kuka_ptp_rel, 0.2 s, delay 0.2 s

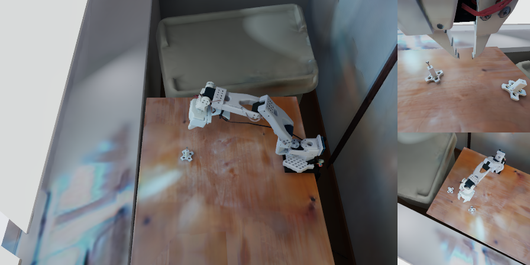R joints 13 40 -48 79 -77, 300 -76 73, 31 -8 -95, -5 -100 6, 23. Camera 267 555 915, 1 -58 -82, -100 -2 0

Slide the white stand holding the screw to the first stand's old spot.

PTP_REL {A1 -4.25, A2 -0.31, A3 0.54, A4 -0.15, A5 0.87}
GRIP(24.1)
